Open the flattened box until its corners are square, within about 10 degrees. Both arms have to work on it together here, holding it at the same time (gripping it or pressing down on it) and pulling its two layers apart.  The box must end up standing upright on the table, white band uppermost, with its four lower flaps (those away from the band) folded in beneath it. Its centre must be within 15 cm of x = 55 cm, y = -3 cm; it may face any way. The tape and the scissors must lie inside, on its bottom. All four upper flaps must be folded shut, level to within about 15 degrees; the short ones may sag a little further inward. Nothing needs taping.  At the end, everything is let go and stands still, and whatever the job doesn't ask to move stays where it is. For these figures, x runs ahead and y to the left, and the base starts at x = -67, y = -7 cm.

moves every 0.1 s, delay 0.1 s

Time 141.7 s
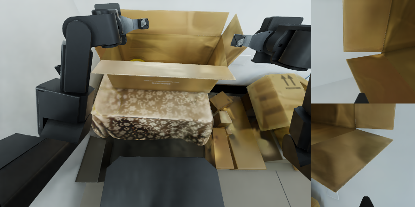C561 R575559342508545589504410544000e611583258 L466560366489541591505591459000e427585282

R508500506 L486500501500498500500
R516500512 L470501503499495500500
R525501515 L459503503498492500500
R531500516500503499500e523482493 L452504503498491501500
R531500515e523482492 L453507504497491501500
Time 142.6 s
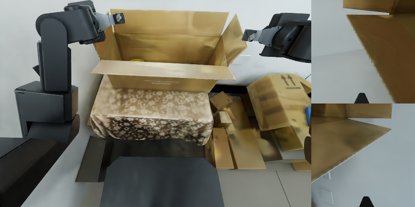C561 R586561352505542590505409542000e619578255 L444561368477543588513590459000e419584278

R517524505493502499500 L475526502493496500500
R509533503492501500500 L486535502492499499500
R509532501492502499500 L489535501492500500500
R494515506491502499500 L500520503490502501500
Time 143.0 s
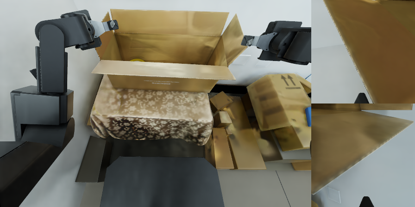C561 R590572354506550586506413550000e619577256 L438569370477548585517587455000e416584276

R479501512490501500500 L515515506487506500500
R468492518494498504500 L519514508488507498500
R473497520493499502500 L525516512488507497500
R477506520490500501500e483490534 L525515516487507498500
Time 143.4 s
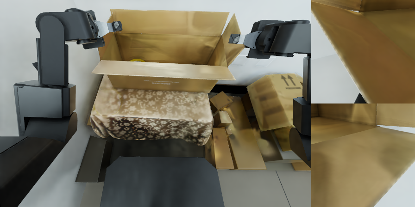C561 R582573357507559581506419558000e612578264 L444573371483558579513581443000e418582280

R475509521490500502500e486488530 L522511518489506498500
R478513521489500501500 L523510519490507498500e502478522
R479514523489500502500 L523516518488508499500e498475522
R478513522490500502500 L513517517489506502500
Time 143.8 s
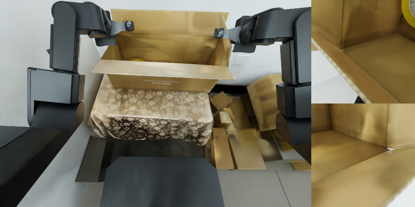C561 R572578366506570571507429570000e605575276 L457579377495571570506570429000e423577288

R482519519489500501500e490484522 L510521516489505500500
R486525518489500501500e494482520 L509528516488505501500
R492527518489501499500 L510530515488505502500
R496526514491502500500 L507528511490502501500
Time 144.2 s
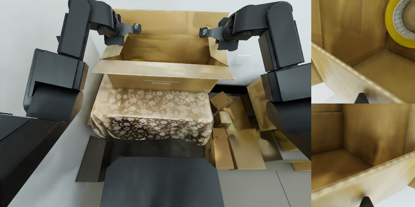C561 R565587373505580560507440579000e600571284 L463588382502580559500559420000e424570294

R495524511493500501500 L502527509493499501500e499484510
R495495511499501500500 L503499494503501501500e489499495
R492465514505502499500 L501469479513504502500
R481444519511499501500e493480518 L502448473521506500500
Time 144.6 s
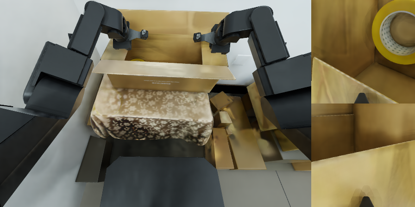C561 R562590376506582557507443582000e597568289 L469588381504579562497562421000e424569295

R481440519512499501500e494477519 L502451469521506500500
R487454514509500499500 L503467467518503500500
R487468511507499500500 L504481464515501500500
R488474510506499500500 L504493462513501501500
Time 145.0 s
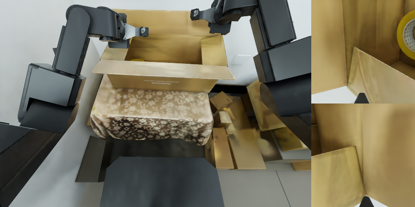C561 R555572382505574567507433574000e594563294 L472576368510562578496579438000e419577286

R495480508505500499500 L499494473509500502500
R494476509505500500500 L499493473509500501500
R492474510506500500500 L502492470511500500500
R490470512507500499500 L504496460512501502500
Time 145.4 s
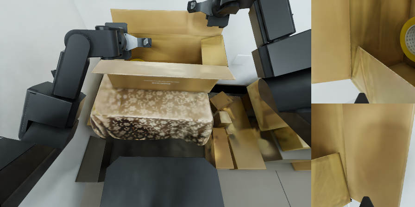C561 R553565385506569572507428569000e592560297 L474573358510550586498587450000e417584276

R493477508505500499500 L502497471508501502500
R493484513504500500500 L504498471507501501500
R493488520504500500500 L503500469509500501500
R492487524503501499500 L507507459509502502500
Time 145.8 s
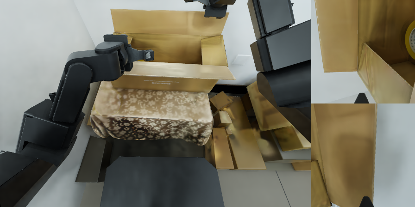C561 R550560389506565576507424564000e590557299 L475572348509539592499592461000e416589268

R496490516 L504506471506501502500
R496497520500500499500 L505505473505502501500
R495501529501500500500 L504507471507500501500
R496502534 L507515461506502502500
